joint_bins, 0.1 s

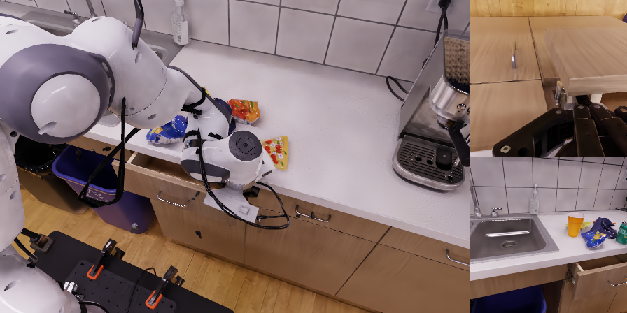R joints -7 23 -14 -135 58 158 -79, 486 -188 131, 24 15 -96, -8 99 14, 0. Camera 3 -385 942, 59 24 -77, 38 -92 0

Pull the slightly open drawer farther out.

127 127 128 126 129 128 126 0
